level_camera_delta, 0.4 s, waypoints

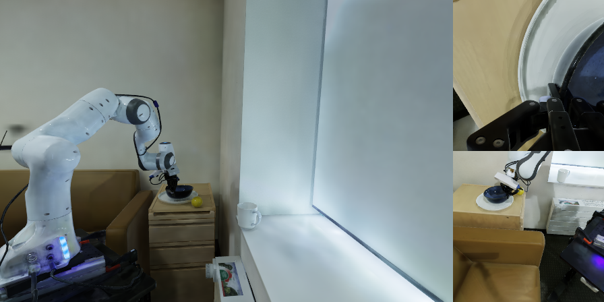R -331 453 1370, 6 96 26, 20 -26 94, 8. Camera 709, 0 13 99, 100 -1 0

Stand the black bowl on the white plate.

R491501514502500500492
